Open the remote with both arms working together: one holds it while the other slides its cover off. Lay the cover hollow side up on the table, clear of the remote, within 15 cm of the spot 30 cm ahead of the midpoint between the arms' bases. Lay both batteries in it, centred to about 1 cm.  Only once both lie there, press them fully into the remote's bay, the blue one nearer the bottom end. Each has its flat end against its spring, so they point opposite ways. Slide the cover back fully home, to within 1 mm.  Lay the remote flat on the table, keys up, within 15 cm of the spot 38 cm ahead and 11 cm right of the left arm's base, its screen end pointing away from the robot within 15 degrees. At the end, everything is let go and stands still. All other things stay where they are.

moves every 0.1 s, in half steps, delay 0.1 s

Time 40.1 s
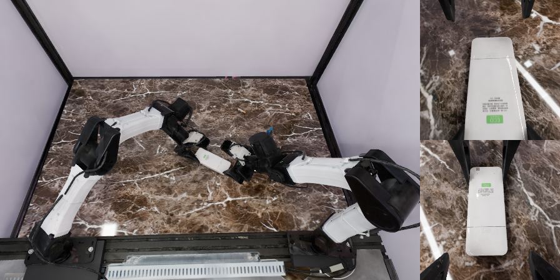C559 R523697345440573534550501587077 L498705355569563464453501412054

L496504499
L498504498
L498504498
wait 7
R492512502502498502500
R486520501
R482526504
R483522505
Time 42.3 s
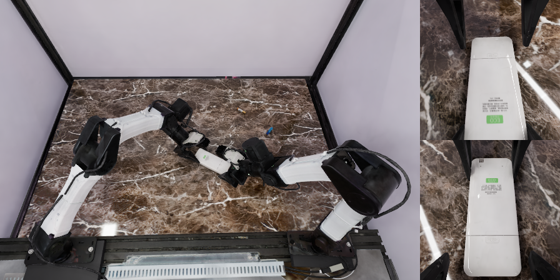C559 R519706345440573533549501587077 L498705355568563463453500412054

R498494511504502501500
R498496509
R498496509
R498496509
R499496506
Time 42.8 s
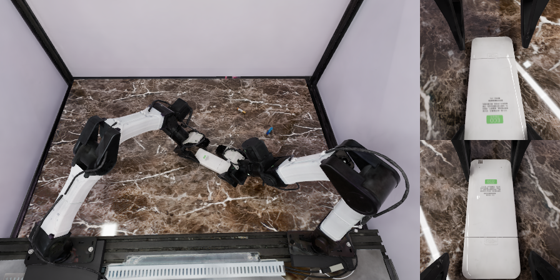C559 R519705346440572533549501587077 L498705355568563463453500412054

R499496506
R499496504502502502463
R498496502502500502463
R498498502500500502476
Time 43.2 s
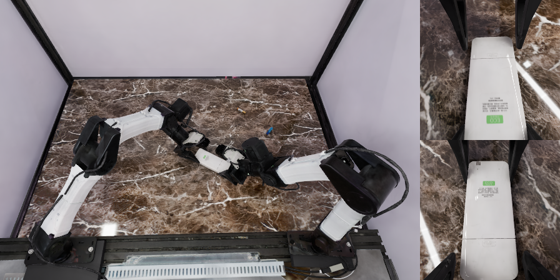C559 R519705346440572534549500587053 L498705355568563463453500412054

R498498502500500502487
R498498502500500500487
R498498502500500500487
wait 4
R511498496
R522498487
R533498481
R543498471
R558498464
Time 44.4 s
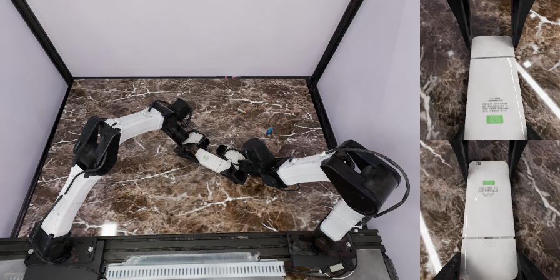C559 R521705345439571535550500587053 L498705355568563463453500412054

R564496461
R563480459
R561464459
R542442467494496501490
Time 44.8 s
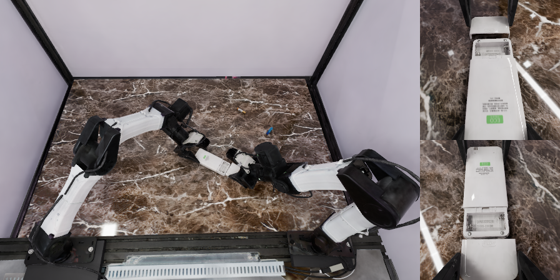C559 R529701342439570537552499586053 L498705355568563463453500412054

R527434470486496501490
R509458474468500502490
R495474483454504507490
R487488486445508511490 L498500502500498500536
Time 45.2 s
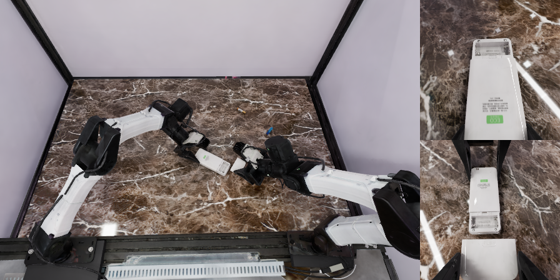C559 R530690342436568536552504585053 L498705355568563463453500412054

R487498484438512514490 L498500502500498500536
R485502485436512517490 L502494500500500498529
R483496485436514519490 L502496498
R481490487437514521490 L504484497
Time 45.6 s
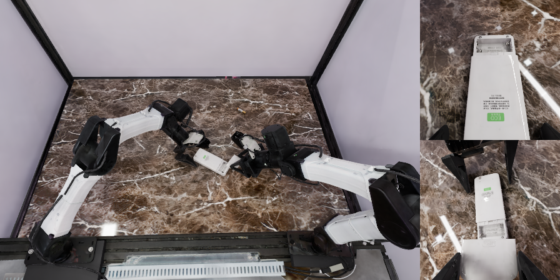C559 R527689344433570524557528577053 L498706355568565465453500411089

R479486488437512521490 L504474497
R478482490437512521490 L502460498
R478482490437512521490 L504446497
R479482488437514521490 L506416499498496492500
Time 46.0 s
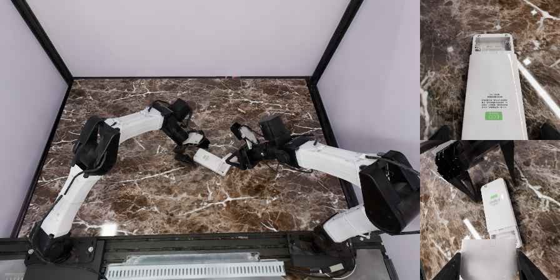C559 R522686346428568512558551563053 L497706355566566464453499412089

R479482486437514521490 L510386498495492487500
R486488482450510516490 L512386498495492483500
R487486486451508518490 L520378496490480471500
R485482489449510518490 L527374495490468459500
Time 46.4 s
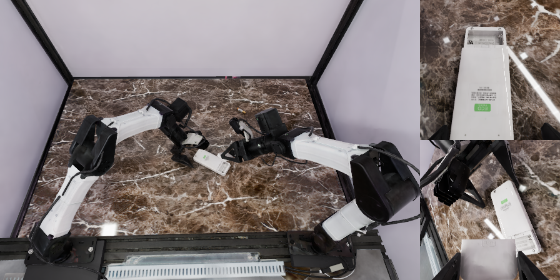C559 R519685346423563504557567546053 L494704353562571466456494410089

R481478496443512522490 L532372496488456449500
R477474496441512522490 L547360511494452440500
R484478491453508518490 L559360529502464438500
R492482489468504513490 L564366536505482444500
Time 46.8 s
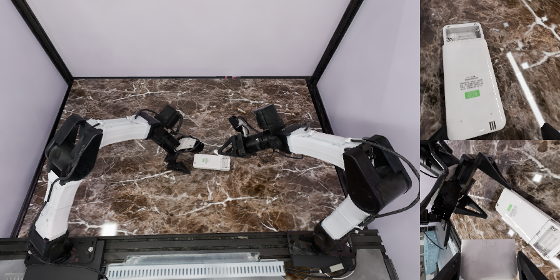C559 R515683347418557496554580526053 L490702348570567477479489403089

R490480492466504515490 L561366529503480442500
R485476499459508518490 L551368510499474443500
R479470506451510522490 L544366495496466440500
R484474503461508518490 L551358508503476442500
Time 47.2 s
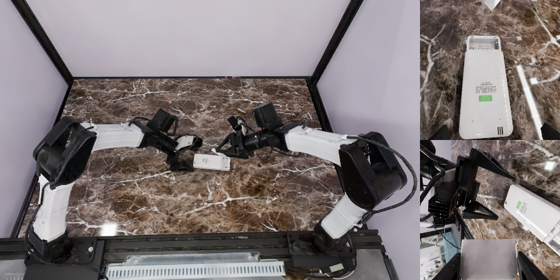C559 R513682347415552492551586510053 L491701348578562488495487401089

R490476500474504515490 L556356524510488447500
R497480495486500511490 L551366531513500453500
R492478500478504513490 L540372515509492451500
R486474503465506517490 L535372501504482448500
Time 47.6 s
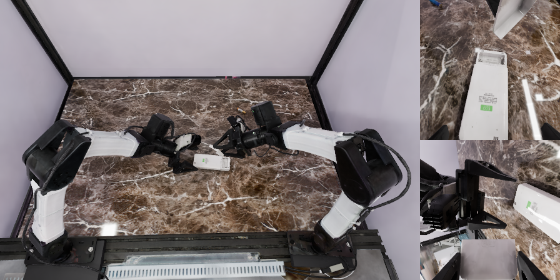C559 R511680348412547491547588500053 L494697350583555498505488401089

R479472506453510522490 L533366493501470445500
R483474505463506520490 L541360502506480448500
R490476502476504515490 L545358513513492451500
R497478496488500511490 L543364522515502454500
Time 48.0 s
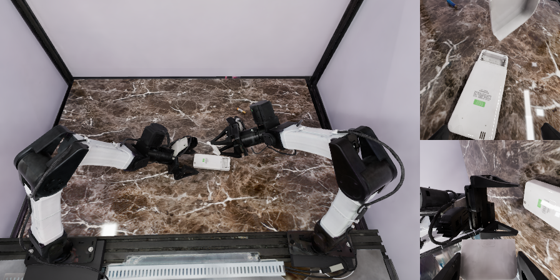C559 R509678349409540489541590483053 L493695347586550510521484404089

R492478500478502513490 L535370509511494453500
R486474501465506517490 L530370496506482450500
R478472504455508521490 L528366488504472446500
R484478501463506518490 L536360495508482447500
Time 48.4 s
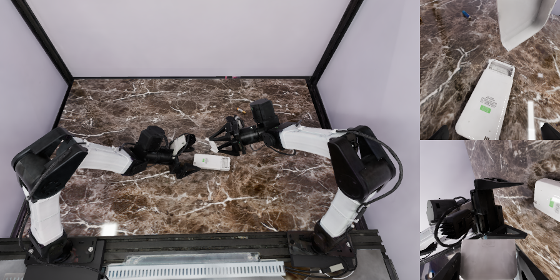C559 R506675351406533490535589472053 L492695346586547520532481407089

R493486493474502513490 L538358509513492451500
R493486493470502514490 L535356511512488449500
R490490492466504515490 L531360500508480447500
R489492494460504514490 L530358488505472444500
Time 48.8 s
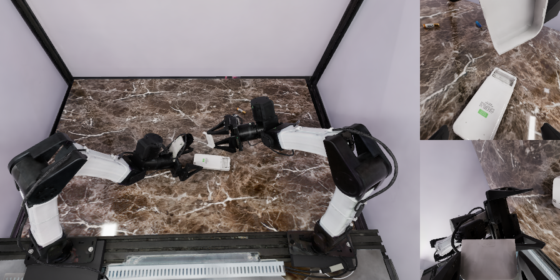C559 R504672353404525491527588460053 L493691346585541533544478413089

R492498489467502511490 L535360491510482447460
R495498485479498506490 L533354500509476445460
R498500480487496505490 L527352503509472443460
R502506477490494502490 L526354495504464440472
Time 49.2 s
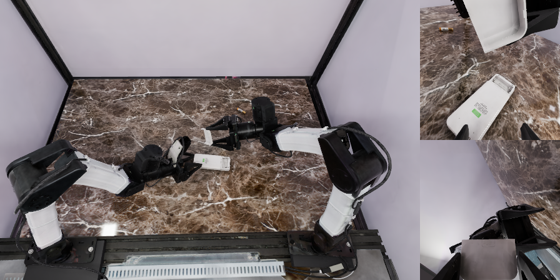C559 R503670355402520493521584450053 L493688344581536547557473422045

R502510477492494500490 L528352488504466438478
R502512477494492499490 L526358499507474442491
R502510479494494499490 L523364504507476444500
R501506485496496499490 L521368504506478446500
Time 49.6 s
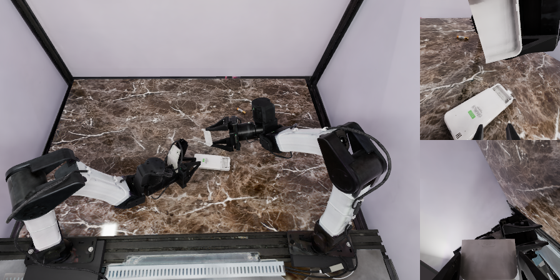C559 R503671353402519490521583449053 L493684342573529562569468435022

R502506491 L524370495506480446500
L527376493506490450500
L526376495506488448500
L524378495504486448500
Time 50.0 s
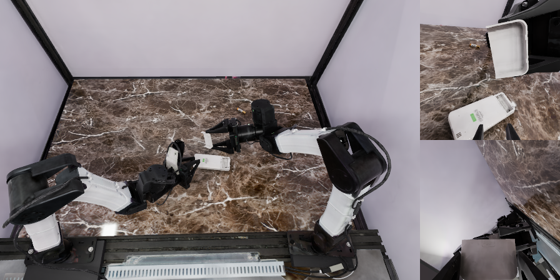C559 R503671352402519489522582448053 L492681341565525572575464445022

L527380495506490448500
L531382494507500452500
L533386502507506454500
L535388501508510458500
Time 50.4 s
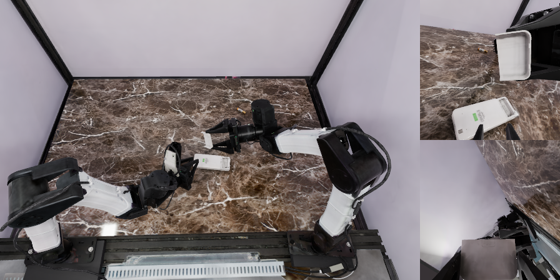C559 R503672352403520489522582447053 L491680340558524578579461453022

L538388498510512457500
L540388498510514457500
L540396498511514461500
L536418495508514470500
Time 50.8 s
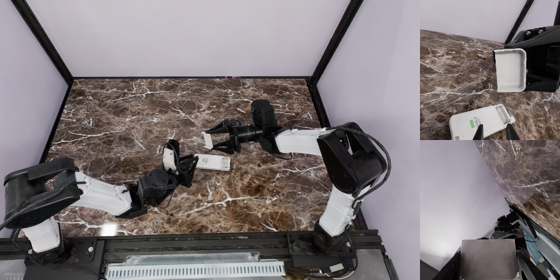C559 R503672352403520489523582447053 L493672341560516579575454452022

L523452493504512481500
L513484493502510491500
L507502495500506500500
L504508497
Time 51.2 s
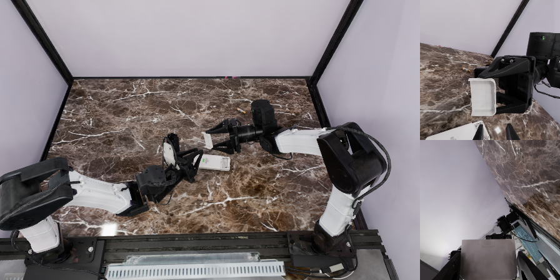C559 R503672352403520489523582447053 L495665340565508576568448447022

L502512500
L498512502
L498512502
L498510500
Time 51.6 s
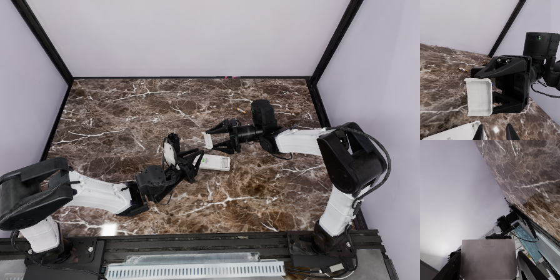C559 R503672352403520489523582447053 L496665340565508575567448447022

L498510500
L498510502
L498510502
L498510500
L500508500
L498506502
L498504502
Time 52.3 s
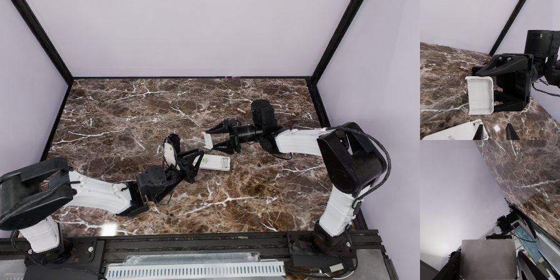C559 R503672352403520489523582447053 L496666340565509575568449447022

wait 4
L513502514502498500500
L524500526
L524500526504496499500
L520500527
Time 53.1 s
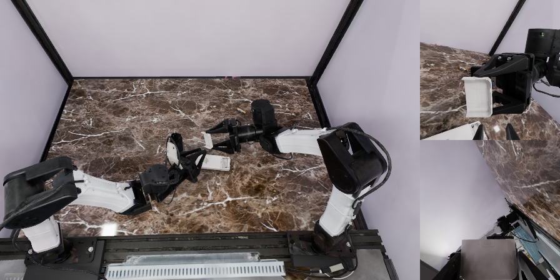C559 R503672352403520489522582448053 L499666342565508576568449447022

L513502526
L514500528504496499500
L513500526
L510500518
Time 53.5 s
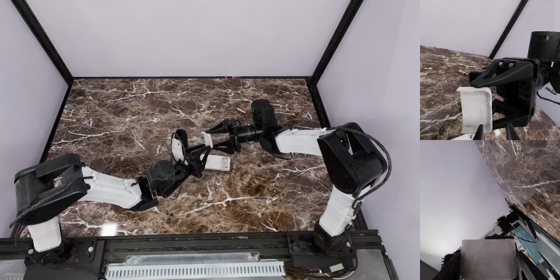C559 R503672352403520489522582448053 L501666346564507577568449448022

L509498515
L507498517
L510502518
L508506519
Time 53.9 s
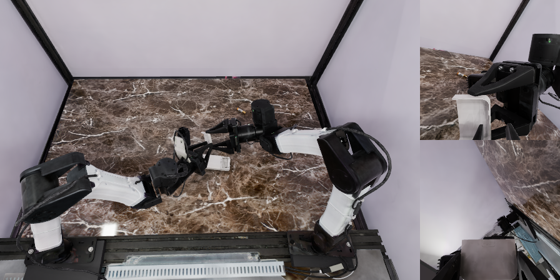C559 R503672352403520489522582448053 L503665348563506577568449448022

L507506513
L504504507
L503502504
hold
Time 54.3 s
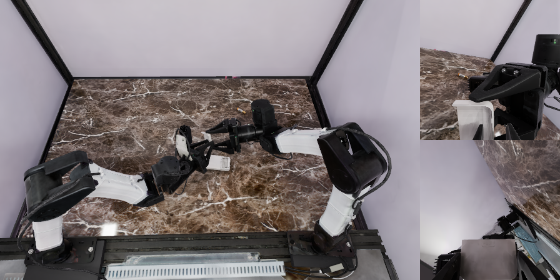C559 R503672352403520489522582448053 L504666349563506578569449449022

hold
hold
hold
hold
L500500500500500500478
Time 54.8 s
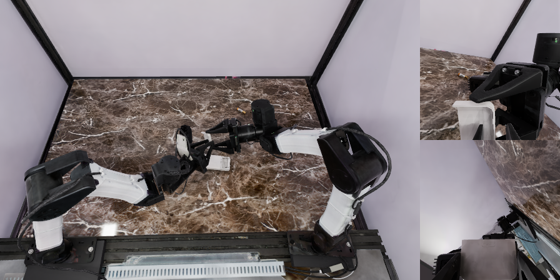C559 R503672352403520489522582448053 L504666349563507577569450448022

L500500500500500500478
L500500500500500500490
hold
hold
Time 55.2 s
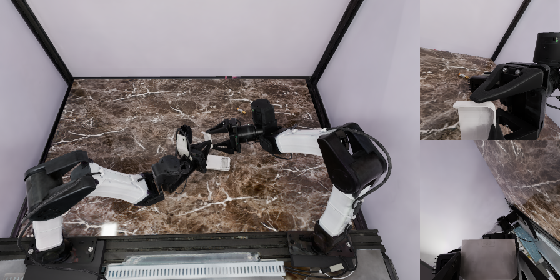C559 R503672352403520489522582448053 L504666349563507577569450448000

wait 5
R500500500500500500523
R500500500500500500523
R500500500500500500519
hold
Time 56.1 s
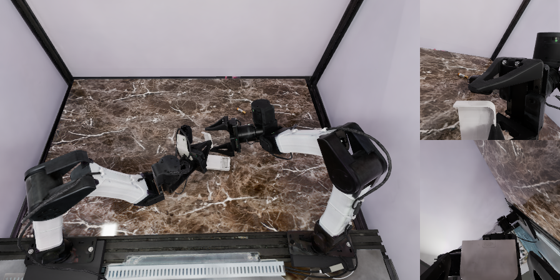C559 R503672352403520489522582448075 L504666349563507577569450448000

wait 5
R523494502
R546490505
R564494516507494495500
R574498526516490491500
R562512535525482483500 L496508493495500507500
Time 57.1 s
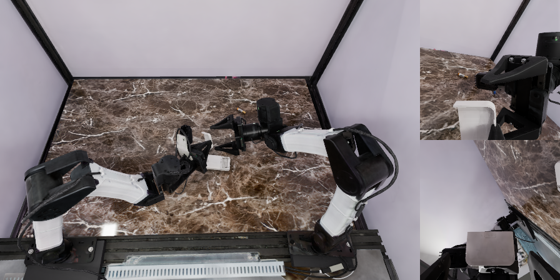C559 R510671355403522492524583450075 L504666349563507577569450448000

R544518536533476479500 L495516487489504516500
R533530534536470475500 L493528477481508528500
R533554530531470469500 L490528469474510536500
R536568529526472466500 L488522462471512538500
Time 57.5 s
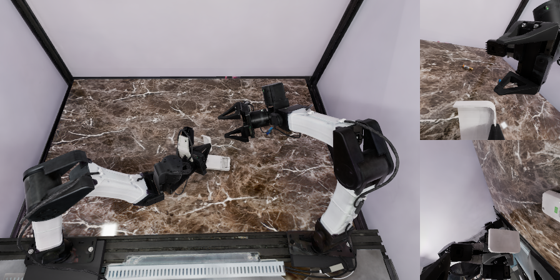C559 R515669364406533489535590474075 L503672348563519576574455450000

R541568531528476466500 L489524455469514539500
R542560535532476465500 L492532451465514542500
R542558538534476467500 L491544447464516544500
R541554543534476467500 L489548445462516546500
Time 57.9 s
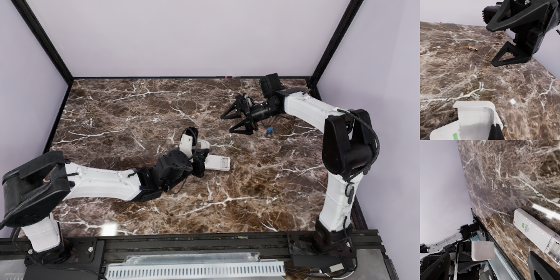C559 R520675372414549488550586495075 L503675344561541568579464451000

R542556545534476467500 L485546444462514546500
R542556545534478465500 L480542443462514546500
R542554547534478465500 L480540441462514544500
R542554549534478467500 L476542442462512546500
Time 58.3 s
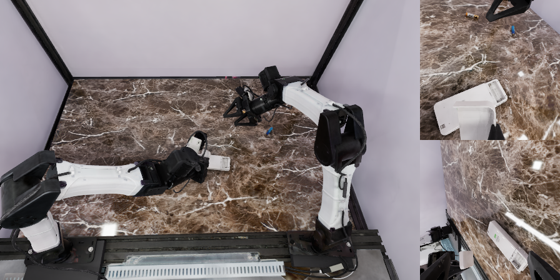C559 R524680380423564492562577518075 L503681339554563556582474449000

R543554551534478467500 L474550440463512548500
R543556553534478467500 L471560438461512551500
R543554553534478467500 L469572437460512555500
R542552555534478467500 L465574436460512555500
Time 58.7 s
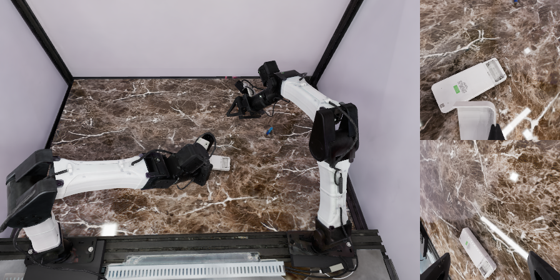C559 R529684389434575499568561539075 L503684334544579543583482447000

R542550557536478466500 L463568436460512555500
R542546559536480466460 L460564434460512555500
R543542561536480466460 L458562435462514556500
R542540565538480468463 L459570439465512552500
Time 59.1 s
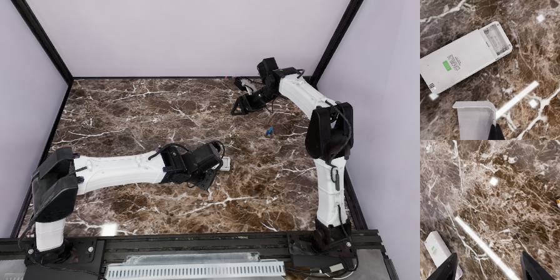C559 R533688396445583507571542557036 L503692329527592527583492445000

R541538571541480469487 L456580442469512547500
R541546573543480469493 L458576451476508535500
R540552578545480469500 L464568462485506525500
R537552572541482471500 L474538473491504514500
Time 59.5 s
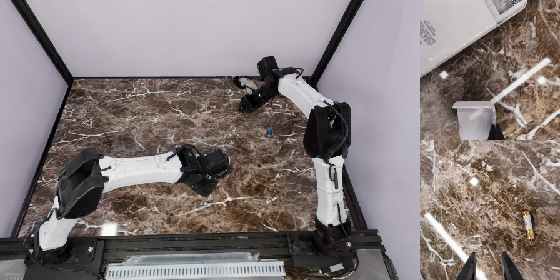C559 R538691405456587520569519570024 L500704325512598516582499442000

R533554565536484475500 L481522477494504509500
R527552544523488481500 L482516479494502509500
R520546529512494487500 L482516479496502509500
R515540515503498493500 L482516481496502509500
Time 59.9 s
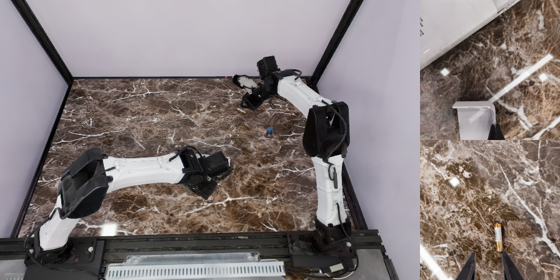C559 R540693412462587531564501577024 L500704324512598515581499442000

R510536510 L482516481496502509500
R509536506 L480516484496502509500
R509536506 L481514485495500507500
R509532504 L484510491497500507520
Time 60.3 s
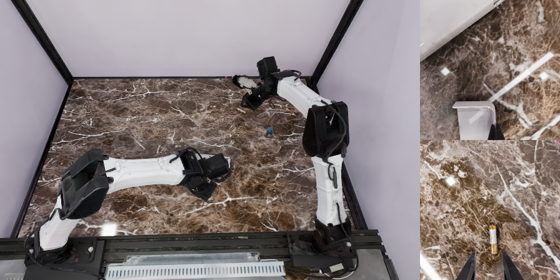C559 R541695413463587531564500577024 L499706323510599514581500441000

R507520503 L491504496497500505520
R503502504 L498500498498500502517
R498490502
R496490503 L504496501
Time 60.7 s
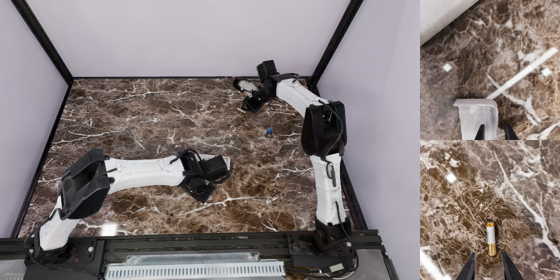C559 R542699413464588529564501576024 L497707322507599512581502441020

R498490502 L507494503
R498492500 L507494503
R498492500 L507494505
R498492500 L507486505
R498492500 L507478505
R498492500 L507468503
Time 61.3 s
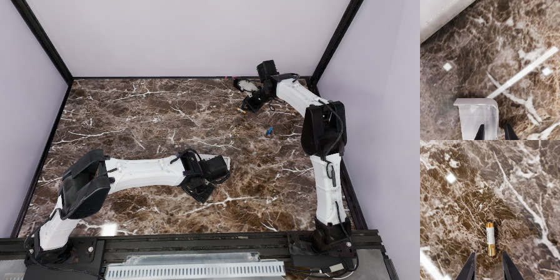C559 R542699413464588530564501576024 L498706322507599512581501441020

R498492500 L502464502
R498492500 L500464502
R498492500 L500466500
R498492500 L500464500
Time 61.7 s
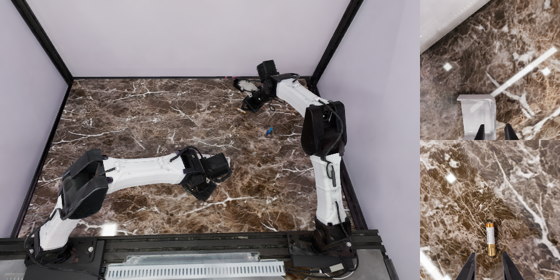C559 R542699413464588530564501576024 L498703322506599512581502441020

R498494500 L502462502
R498494500 L502460502
R498494500 L502458502
R498494500 L502460502503500493500
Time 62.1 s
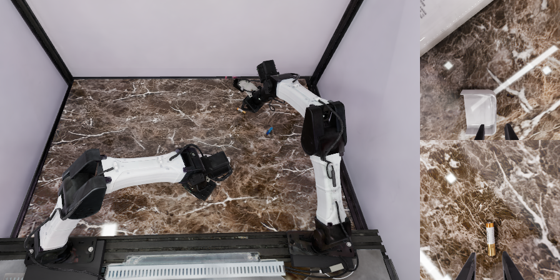C559 R542699413464588530564501576024 L498701322505599512581502441020

R498494500 L502464502503500493500
R498494500 L504466501503500493500
R498494500 L504466501503500493500
R498494500 L505466503503500493500
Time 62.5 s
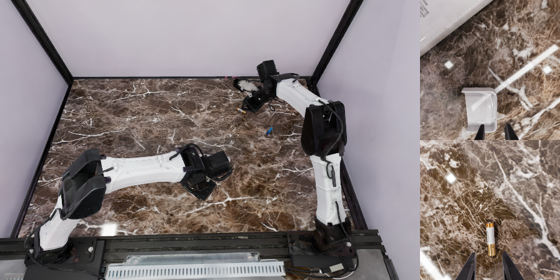C559 R542699413464588530564501576024 L497701322505599511581503441020

R500494500 L507466503502500491500
R500494502 L507466503502500491500
R500494502 L507472503503500493500
R498494500 L505484503
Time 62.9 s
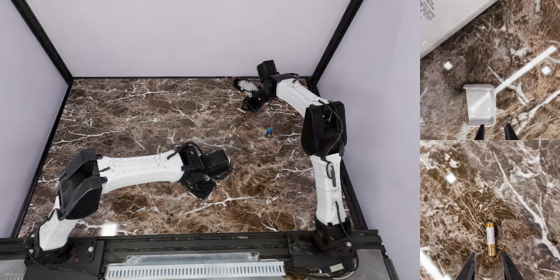C559 R542699413464588530564501576024 L498697322508599512581501441020

R498494500
R498494500 L498508500
R500496502 L496510501
R500496502 L498510500
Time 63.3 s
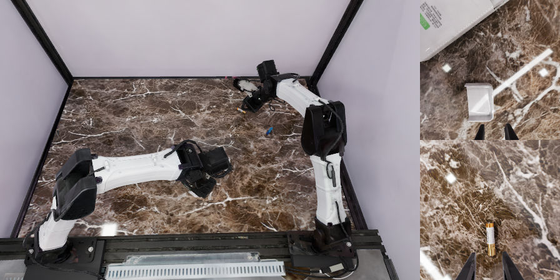C559 R542698413463588530564501576024 L498696322509599513581500441020

L498510500
L498510500
L498510500
L498508500
L498508500
L498508500
R496514503500496500500 L498508500
R493528505500492500500 L498508500
R493530505500492500500 L498508500
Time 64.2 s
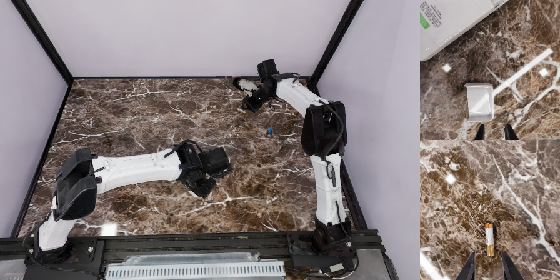C559 R542697414463588531564500577024 L498696322509599512581500441020

R491542506500492500500 L498506500
R493556504498492498500
R493564504496492499500
R493570504496492499500
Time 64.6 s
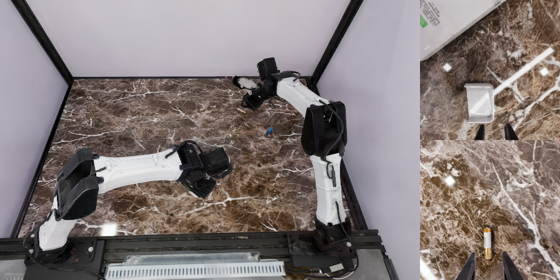C559 R541696415462587532562498578024 L498697322508599512581501441020

R494570501494494499500
R494572499494496499500
R494570499494496499500
R492574502494498499500
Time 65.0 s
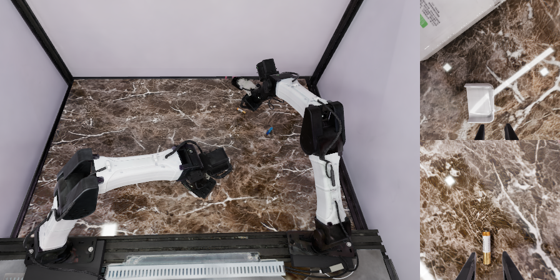C559 R541697416461586533561498579024 L498697322508599512581501441020

R495576497491498498500
R497572496491498498500
R499566494491498498500
R497558496491498498500
